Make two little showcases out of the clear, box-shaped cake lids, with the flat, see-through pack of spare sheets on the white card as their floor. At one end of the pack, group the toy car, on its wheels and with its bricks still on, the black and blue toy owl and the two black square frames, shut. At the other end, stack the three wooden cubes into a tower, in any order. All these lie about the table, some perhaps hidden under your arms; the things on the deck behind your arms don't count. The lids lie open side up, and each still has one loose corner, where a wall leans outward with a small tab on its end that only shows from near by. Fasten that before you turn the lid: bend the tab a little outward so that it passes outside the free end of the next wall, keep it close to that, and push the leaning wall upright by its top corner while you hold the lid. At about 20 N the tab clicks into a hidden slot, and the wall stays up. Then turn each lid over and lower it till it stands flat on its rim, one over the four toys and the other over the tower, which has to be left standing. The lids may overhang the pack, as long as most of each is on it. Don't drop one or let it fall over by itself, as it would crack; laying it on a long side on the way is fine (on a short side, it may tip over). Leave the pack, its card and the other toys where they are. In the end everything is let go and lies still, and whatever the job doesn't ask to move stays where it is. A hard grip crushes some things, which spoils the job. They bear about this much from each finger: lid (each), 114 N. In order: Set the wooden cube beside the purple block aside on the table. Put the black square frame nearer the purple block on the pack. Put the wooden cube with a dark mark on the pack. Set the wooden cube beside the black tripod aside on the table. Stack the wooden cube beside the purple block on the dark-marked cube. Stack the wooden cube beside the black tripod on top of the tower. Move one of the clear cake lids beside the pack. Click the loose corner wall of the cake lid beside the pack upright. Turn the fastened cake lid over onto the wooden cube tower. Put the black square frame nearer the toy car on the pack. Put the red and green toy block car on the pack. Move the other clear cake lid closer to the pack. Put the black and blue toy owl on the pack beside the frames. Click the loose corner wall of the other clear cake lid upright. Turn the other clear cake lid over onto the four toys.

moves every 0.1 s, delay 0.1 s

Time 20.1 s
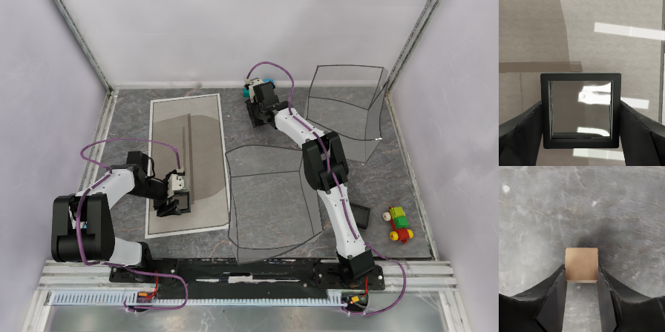C561 R506735433472571564591499541029 L444736348570571507512497401068

R496502496
R497502497
R499502497
R500502497
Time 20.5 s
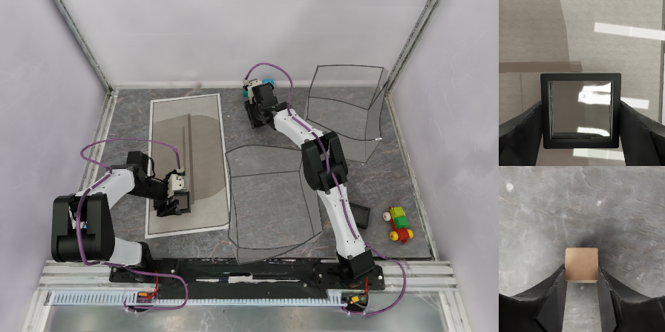C561 R504736433471571564591499542029 L444736348570571507512497401068

R501502498
R501502498
R501502498
R501502498
R501502498
R501502498
R501502498
R501502498
R501502498
R501502498
R501502498
R501502498
R501502498
R502502496497500499526 L501498497498500500514
R504503493496500499526 L501497494497500500514
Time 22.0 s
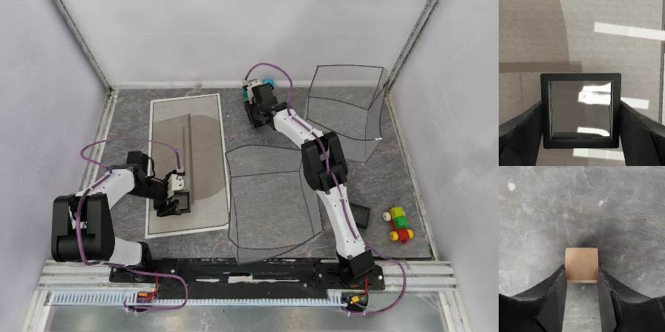C561 R504736433471571564591499542029 L444736348570571507512497401068

R505496492495500498524 L501490493496500500514
R503484496 L501484492496500500500
R497461507504501502500 L500474494497499500500
R492441517508501505500 L500465499
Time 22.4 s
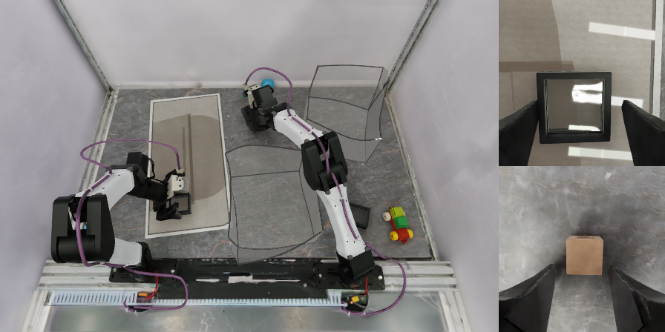C561 R506739427473578556590500543054 L444734345570571504512493401081

R487421523515501511500 L496459505500496501500
R488429523515501511500 L496469504499496501500
R489429519517501514500 L492469505499493502500
R493425510519501519500 L485475504497487502500
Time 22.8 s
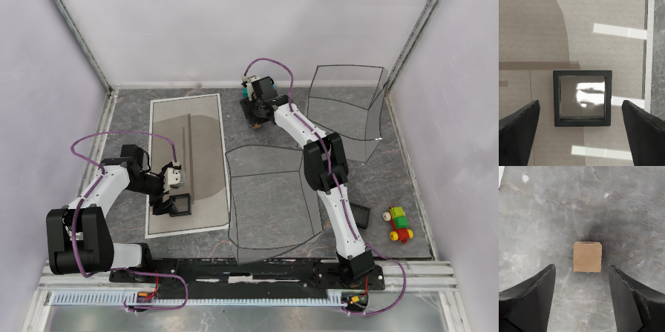C561 R504730430469575559590502544054 L443726347570571507513496401081

R494428510519501518500 L486479505498488502500
R498417507522501522500 L480481507498485503500
R496420519522502519500 L486487504498489503500
R503426509522503522500 L478488506497485504500
